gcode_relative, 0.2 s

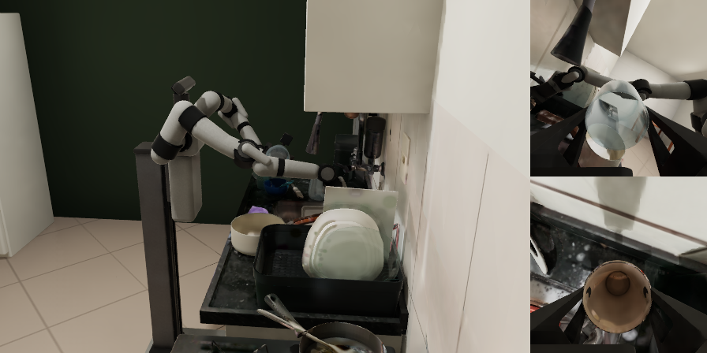R 669 -157 84, 50 18 -85, 36 -93 1, 78. L 356 37 283, 17 -90 40, -88 4 47, 80. Camera 499 -1749 847, -10 93 -34, 99 11 0

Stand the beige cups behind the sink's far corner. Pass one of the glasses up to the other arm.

T1 G91 G1 X-0.1 Y-1.1 Z-0.1 A-0.4 B-0.8 C0.0 S66.3
T2 G91 G1 X0.4 Y0.2 Z-0.4 A0.0 B0.0 C0.0 S69.1
